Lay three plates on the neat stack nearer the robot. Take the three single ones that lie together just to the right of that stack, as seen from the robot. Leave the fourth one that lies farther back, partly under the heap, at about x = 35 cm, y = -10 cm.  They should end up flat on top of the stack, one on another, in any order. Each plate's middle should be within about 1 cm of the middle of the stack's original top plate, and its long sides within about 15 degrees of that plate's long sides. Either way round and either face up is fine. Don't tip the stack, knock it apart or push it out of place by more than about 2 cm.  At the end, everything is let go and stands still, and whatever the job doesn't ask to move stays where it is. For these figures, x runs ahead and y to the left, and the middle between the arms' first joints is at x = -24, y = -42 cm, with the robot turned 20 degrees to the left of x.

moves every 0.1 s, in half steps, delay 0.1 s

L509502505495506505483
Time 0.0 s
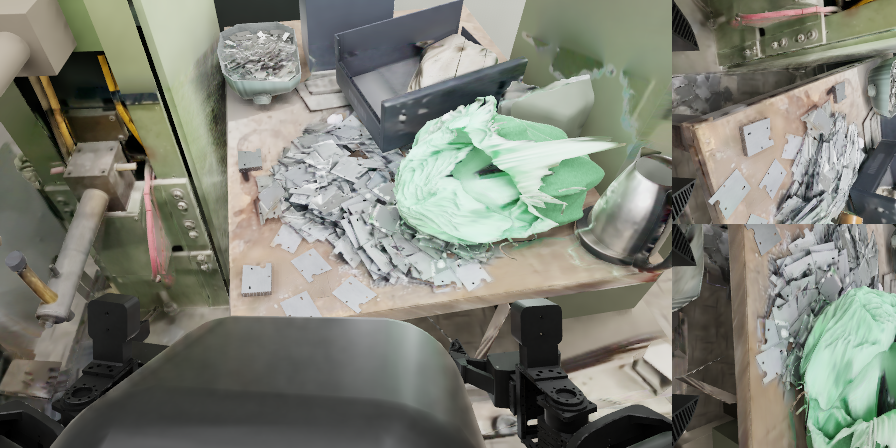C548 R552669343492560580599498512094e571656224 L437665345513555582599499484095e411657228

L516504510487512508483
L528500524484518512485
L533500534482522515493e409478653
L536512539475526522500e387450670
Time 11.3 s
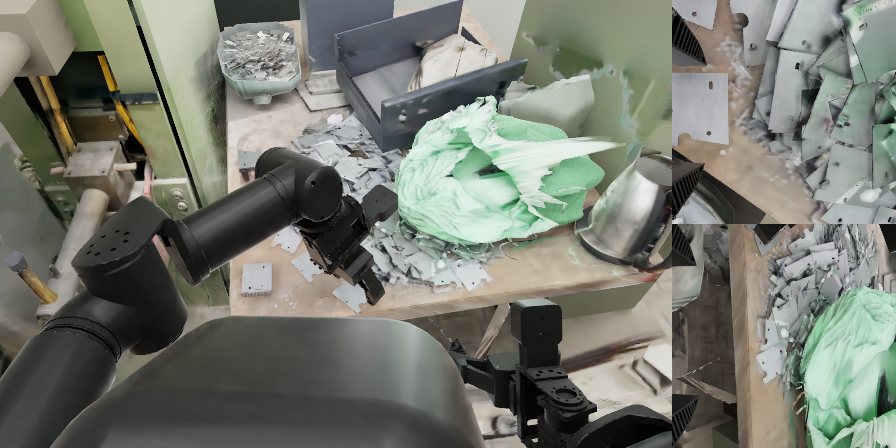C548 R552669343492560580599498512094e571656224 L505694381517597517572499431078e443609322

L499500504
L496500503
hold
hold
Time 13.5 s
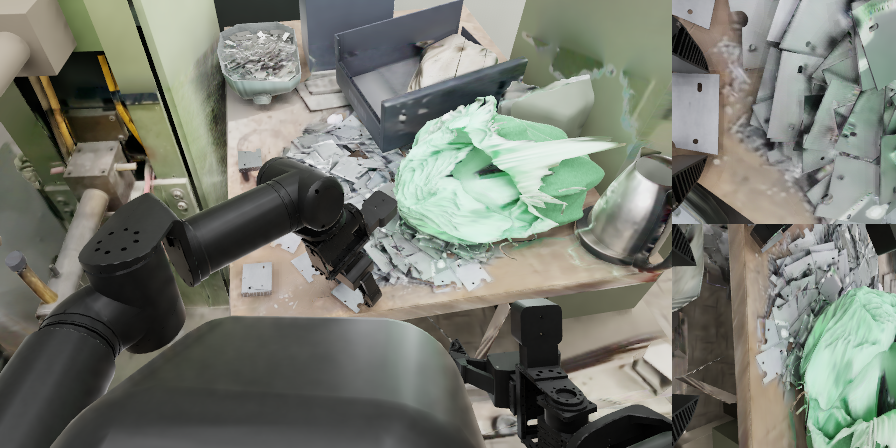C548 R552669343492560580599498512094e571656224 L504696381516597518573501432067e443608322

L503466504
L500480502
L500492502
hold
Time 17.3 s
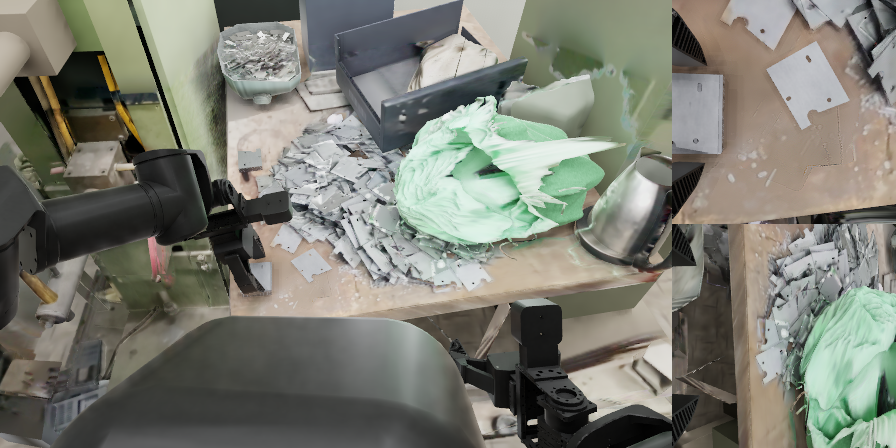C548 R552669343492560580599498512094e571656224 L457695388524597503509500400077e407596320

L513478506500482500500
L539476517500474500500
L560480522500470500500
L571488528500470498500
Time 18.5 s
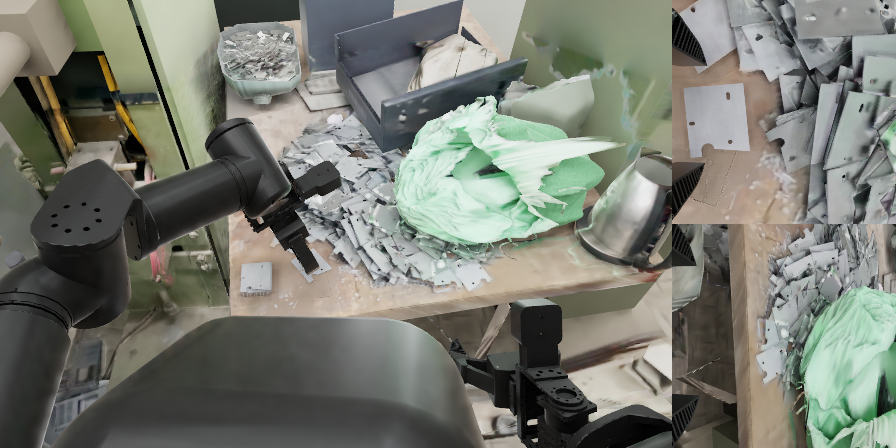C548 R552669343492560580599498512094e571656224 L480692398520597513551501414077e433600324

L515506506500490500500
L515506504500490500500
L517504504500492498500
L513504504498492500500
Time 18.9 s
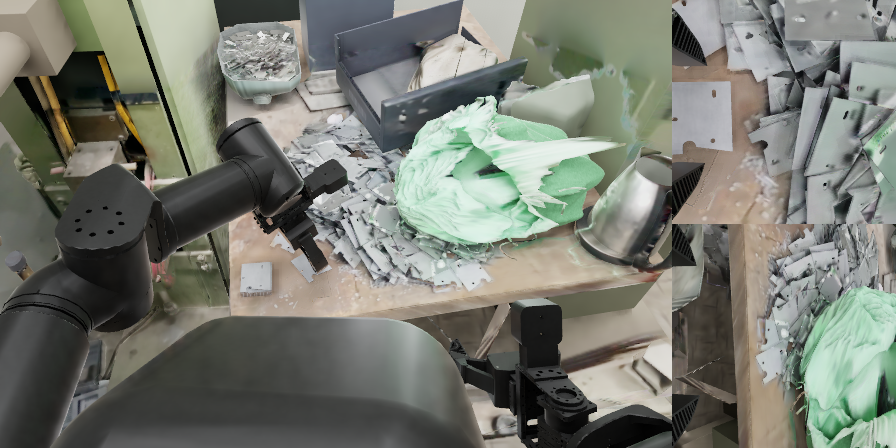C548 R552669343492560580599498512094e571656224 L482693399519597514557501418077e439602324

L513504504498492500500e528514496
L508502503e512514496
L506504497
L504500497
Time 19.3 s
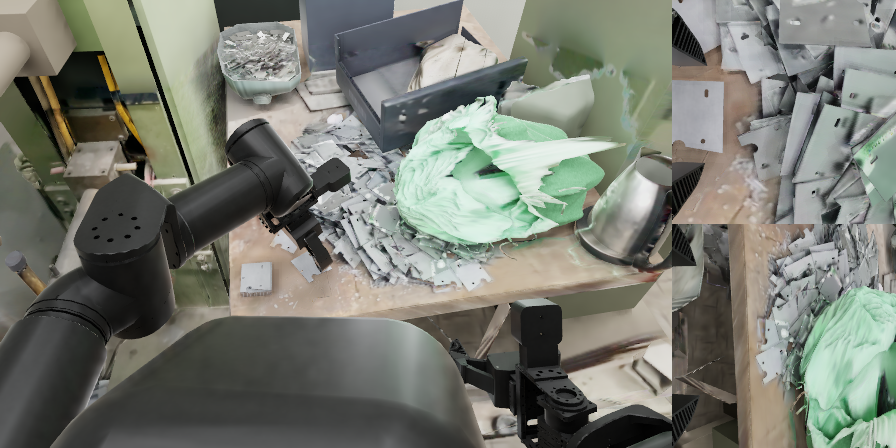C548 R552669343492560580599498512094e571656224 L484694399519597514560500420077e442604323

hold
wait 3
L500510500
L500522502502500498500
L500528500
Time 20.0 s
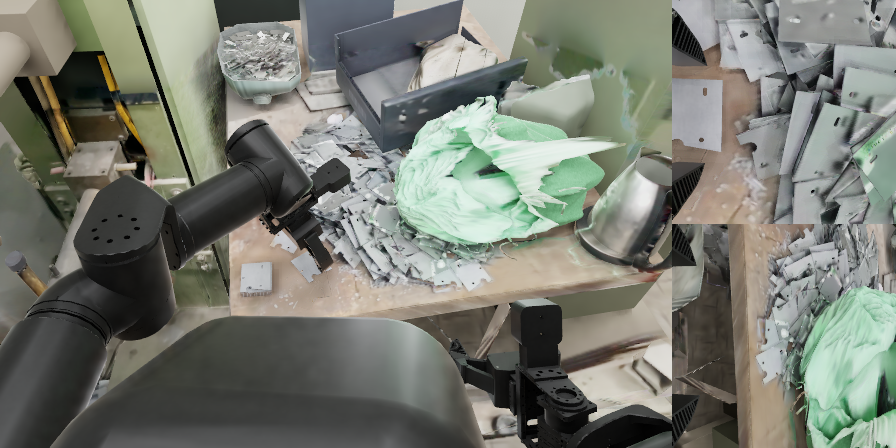C548 R552669343492560580599498512094e571656224 L484695400519597515560500420077e443605323

L500528498
L498520500
L502516498
L502510500500500500494
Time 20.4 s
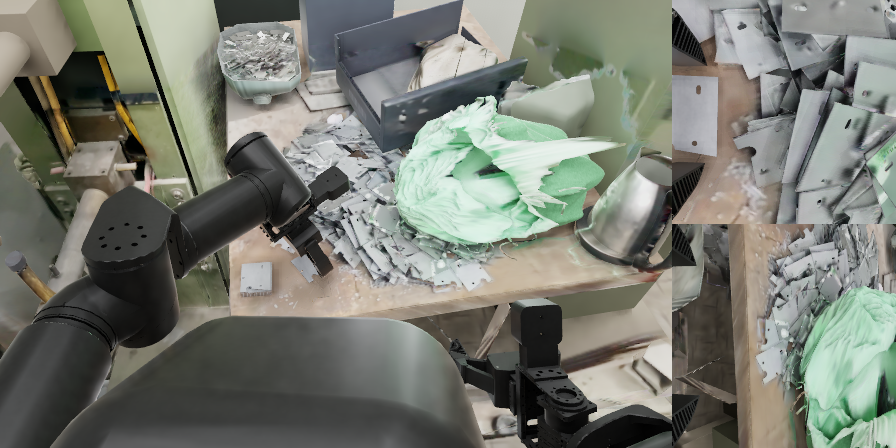C548 R552669343492560580599498512094e571656224 L484699399520597515560500420077e443607323

L502506500500500500494
L502504500500502500487
L502502498500502502490
L501504496500500502482
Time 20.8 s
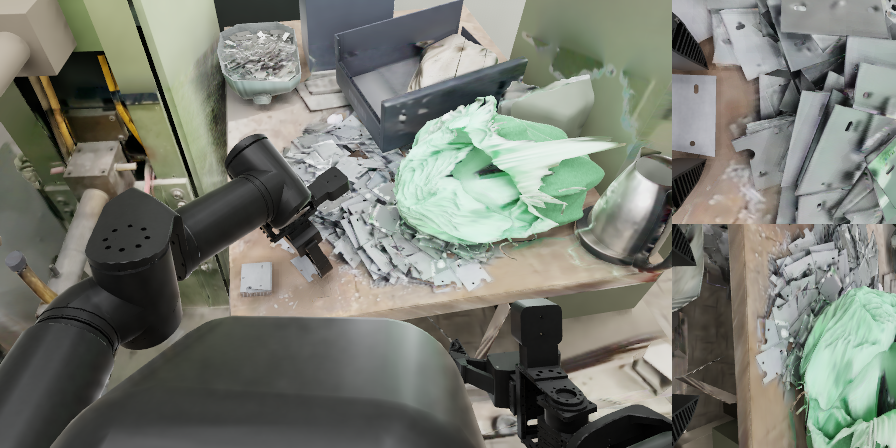C548 R552669343492560580599498512094e571656224 L484699400520597515560500420068e443607322

L501502496500500500486
L499496496500500500487
L499490496498500500487
L502474498498500500487
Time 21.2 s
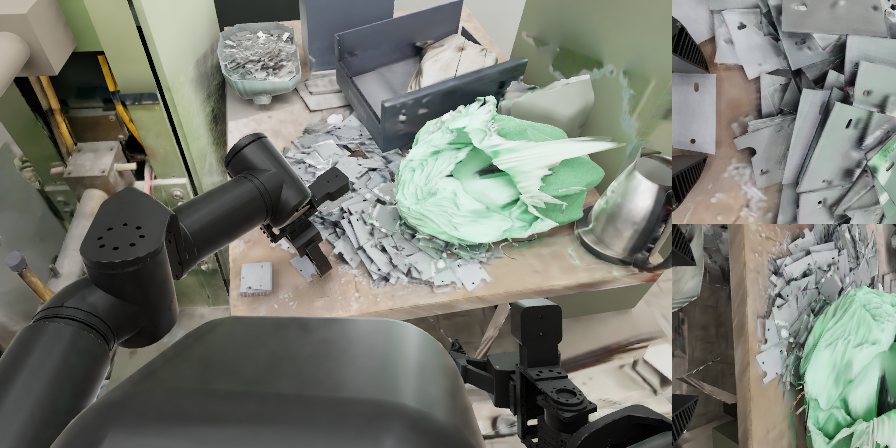C548 R552669343492560580599498512094e571656224 L483699399520597515560500420067e442606323

L502462502
L502460502
L501464504e482490503
L502478502
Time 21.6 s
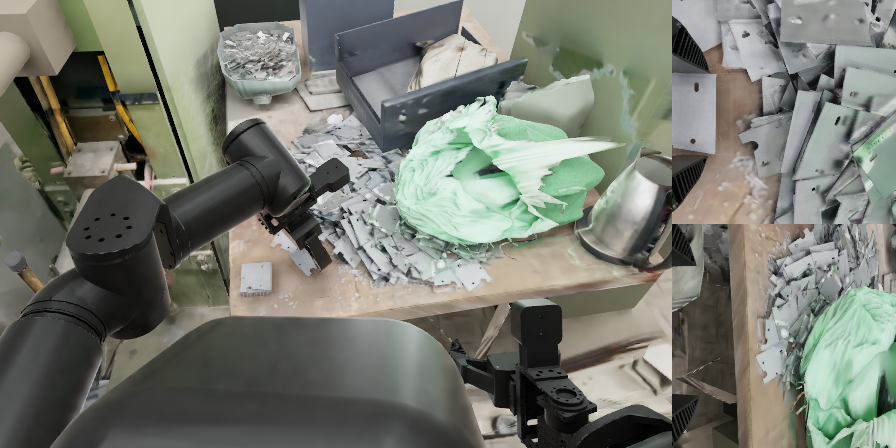C548 R552669343492560580599498512094e571656224 L483692400518597515560501420067e441604324

L508492499
L502502498
hold
hold
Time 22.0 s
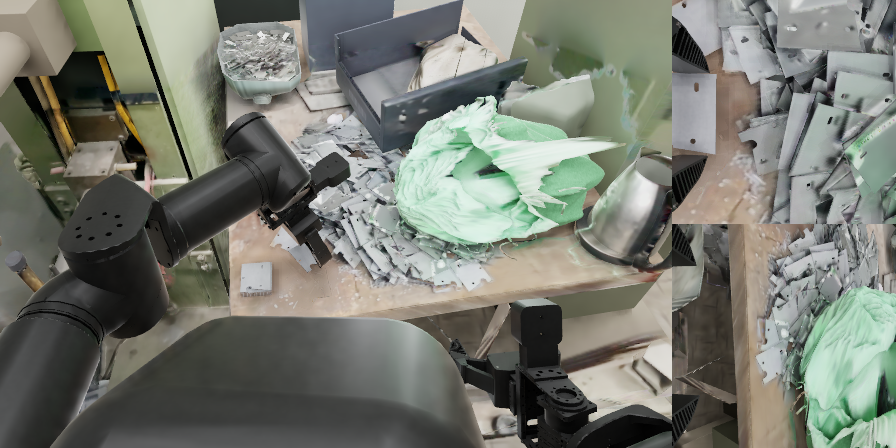C548 R552669343492560580599498512094e571656224 L484691399519597515560500420067e438603324

L491500495500510500490
L480498491500518500490
L457496484502528502490
L446494478502536500490
L433498473500536500490
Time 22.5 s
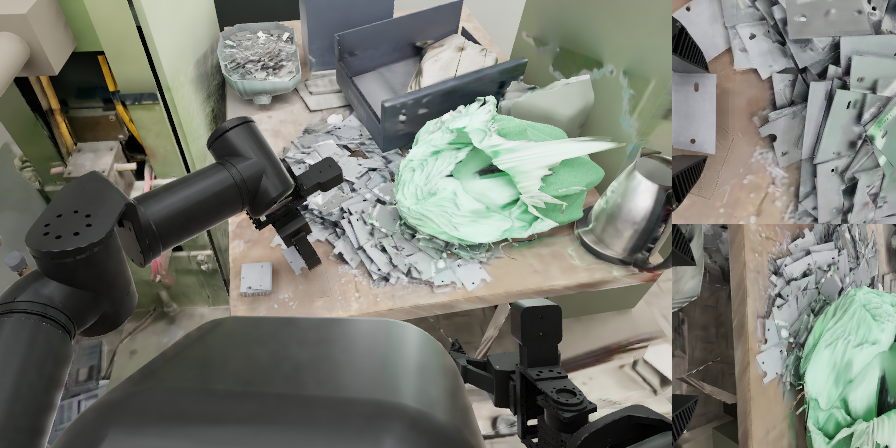C548 R552669343492560580599498512094e571656224 L477690396523597511544500410067e427602323

L435502471500532502490
L452502477500522502490
L463504481500520502490
L467506485502520500490
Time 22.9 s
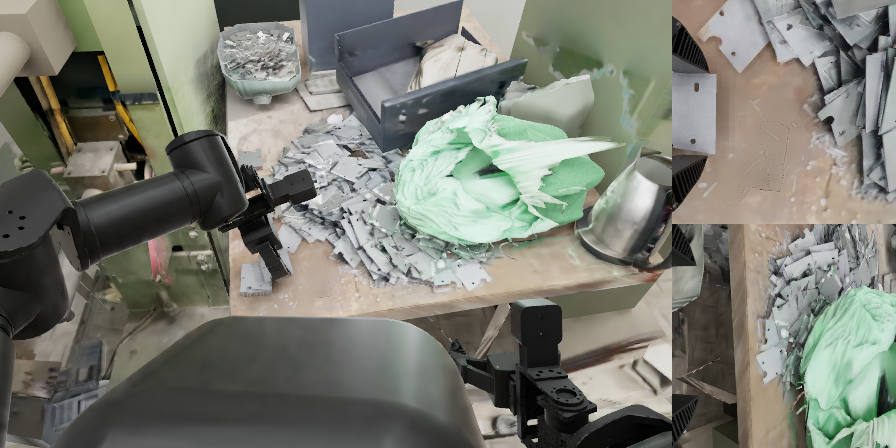C548 R552669343492560580599498512094e571656224 L467690392524597507527500404067e413600321

L465508485500516500490
L472508486500514502490
L480504491500512502490
L485506492500510500490
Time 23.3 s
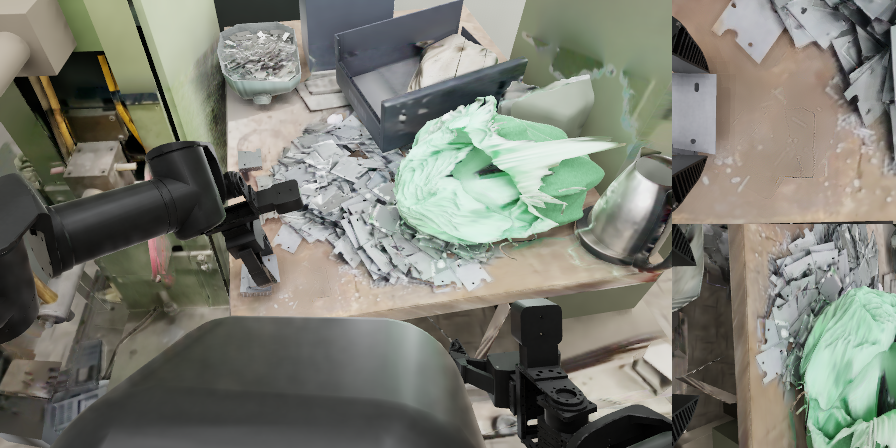C548 R552669343492560580599498512094e571656224 L461692389524597504517500402067e408599320

L487508496500510500490
L489510496500510500490
L489512496500510500490
L485512494500508502490
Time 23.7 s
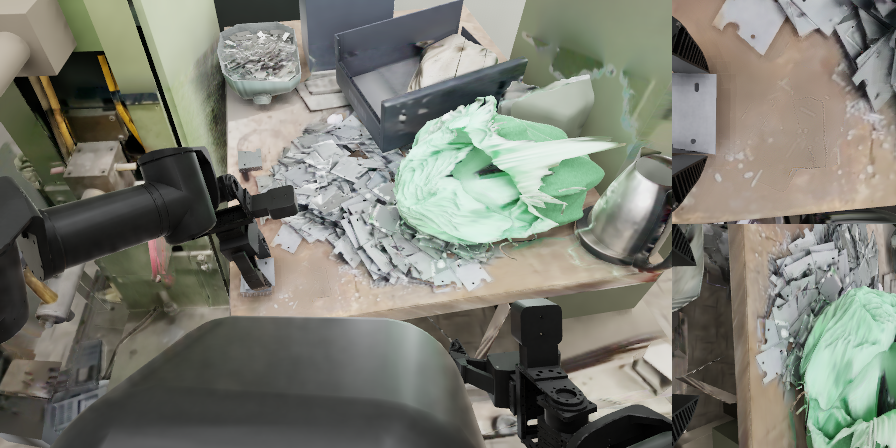C548 R552669343492560580599498512094e571656224 L460693388525597503510500401067e406600319

L487510496500506502490
L493504497
hold
hold
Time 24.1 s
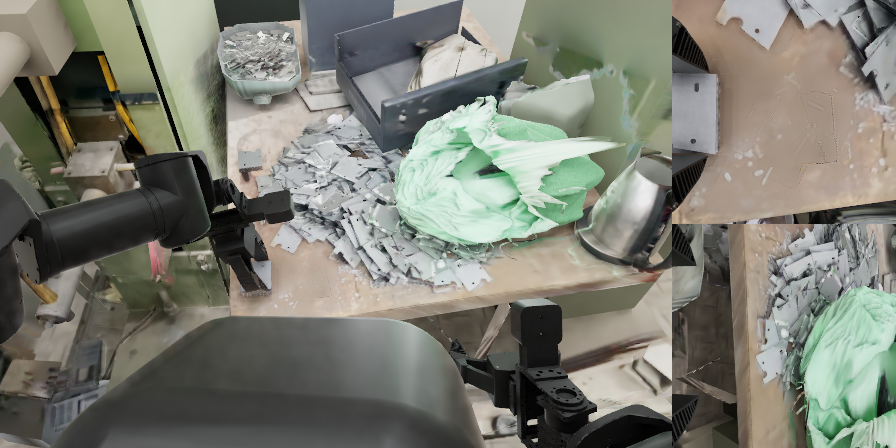C548 R552669343492560580599498512094e571656224 L458694388525597502508500400067e405600318

hold
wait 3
L500500500500500500514
L500500500500500500513
L500498500500500500511
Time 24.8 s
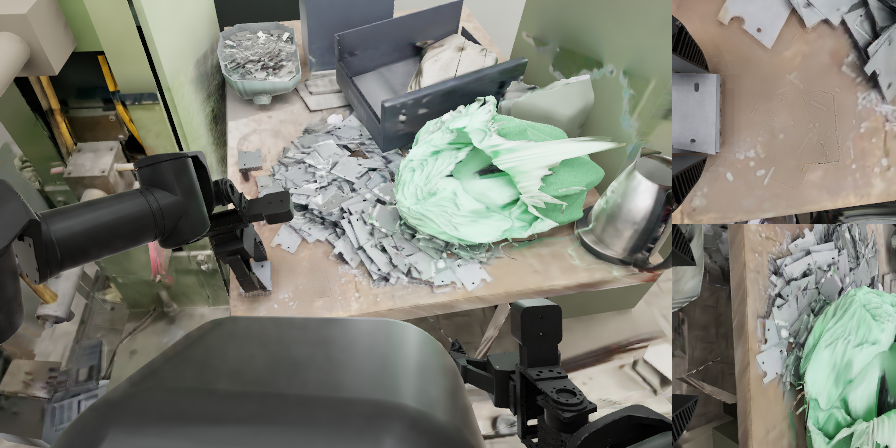C548 R552669343492560580599498512094e571656224 L458694388525597502508500400075e405600318

L500494500500500500505
L500480500500500500516
L500470498500500500515
L497446490500500500512
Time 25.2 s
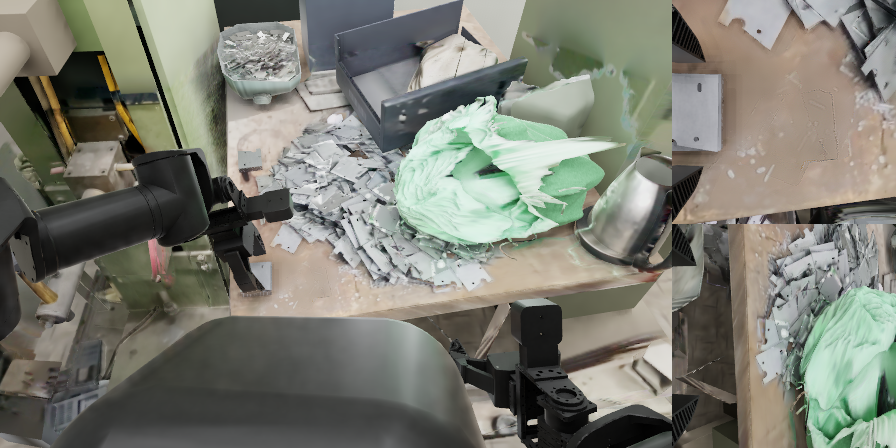C548 R552669343492560580599498512094e571656224 L458691387524597502507500400089e404597318

L495430480500500500506
L495432480
L497446478
L498472486
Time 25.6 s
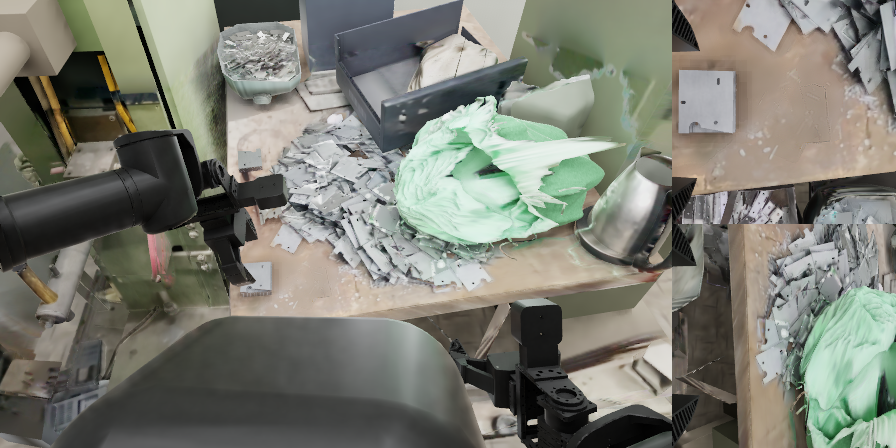C548 R552669343492560580599498512094e571656224 L456680383524597502507500400094e399592316

L501488496
hold
hold
hold
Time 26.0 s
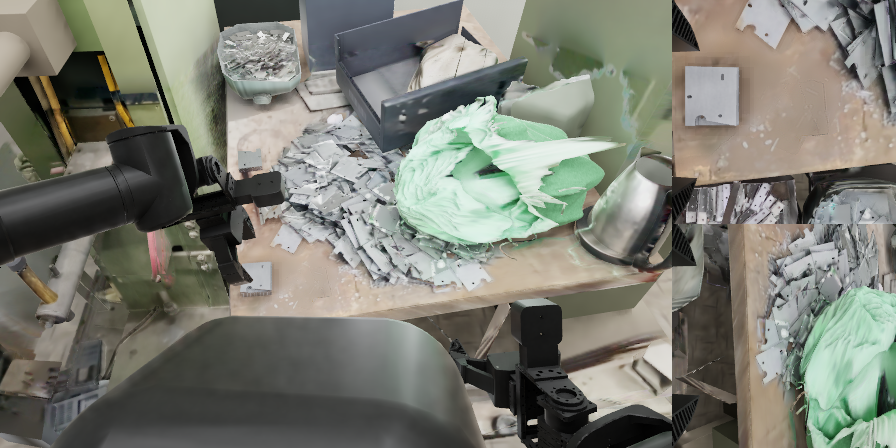C548 R552669343492560580599498512094e571656224 L456678382524597502507501400094e398590315

hold
hold
hold
hold
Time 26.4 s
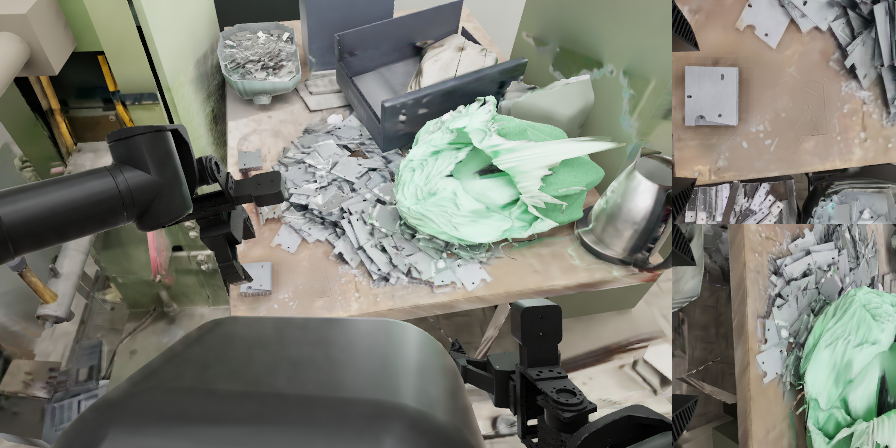C548 R552669343492560580599498512094e571656224 L456678382524597502507500400094e397590315

hold
hold
hold
hold
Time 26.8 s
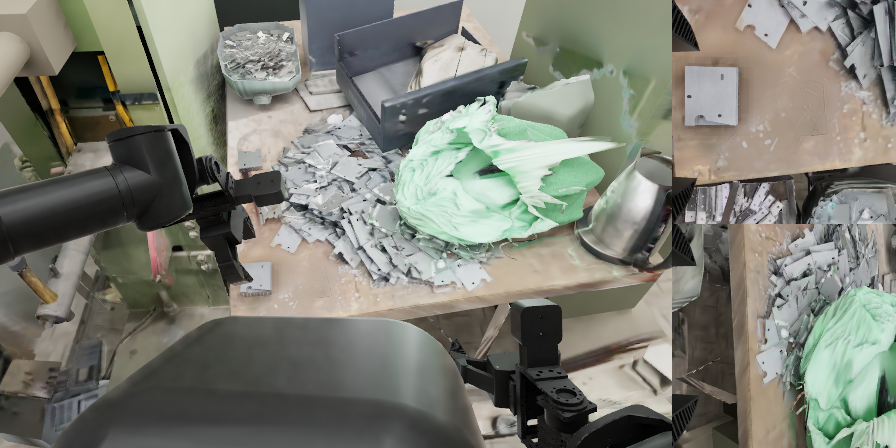C548 R552669343492560580599498512094e571656224 L456678382524597502507500400094e397590315

hold
hold
hold
hold
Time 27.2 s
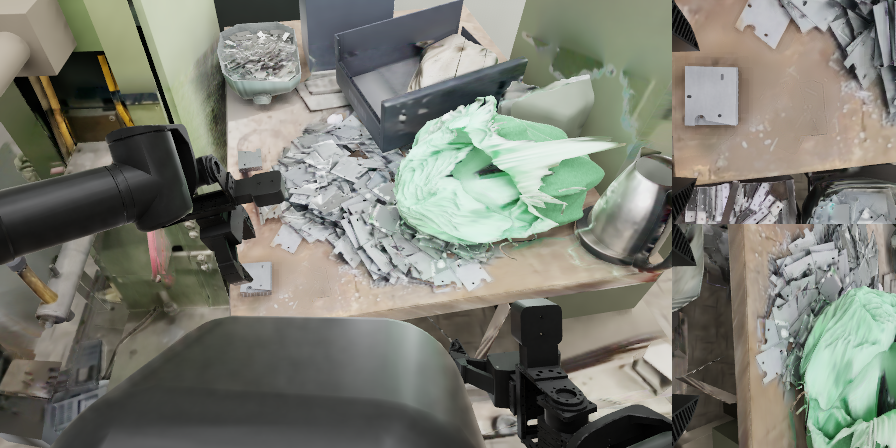C548 R552669343492560580599498512094e571656224 L456678382524597502507500400094e397590315

done
